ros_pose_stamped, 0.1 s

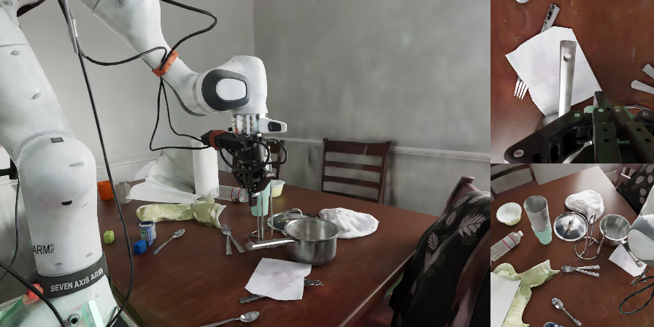R 380 -131 197, -5 -4 -100, 5 100 -4, 0. Camera -122 -620 443, 69 70 -21, 71 -71 -4
pose: {position: {x: 0.3801, y: -0.1309, z: 0.1966}, orientation: {x: -0.025, y: -0.999, z: 0.021, w: 0.023}}
gripper: {position: 0.0002}

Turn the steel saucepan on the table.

pose: {position: {x: 0.3796, y: -0.1314, z: 0.1685}, orientation: {x: -0.049, y: -0.999, z: 0.008, w: 0.011}}
